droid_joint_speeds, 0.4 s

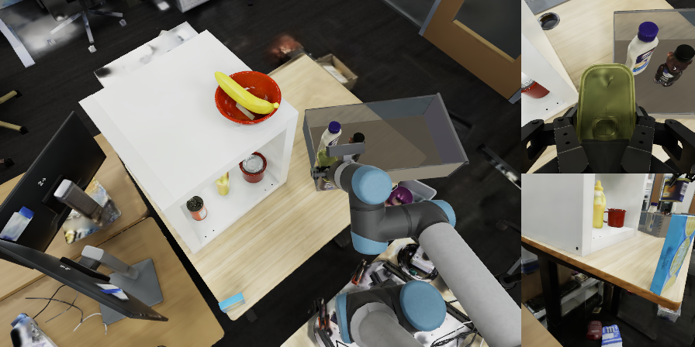R joints -212 -115 142 -153 -87 1, 413 -84 237, 52 -26 -81, -52 -85 -6, 52. Camera 191 358 1106, 34 -29 -89, -64 -76 0

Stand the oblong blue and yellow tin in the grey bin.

[-0.87, 0.03, -0.08, 0.19, 0.45, -0.73, 0.86]
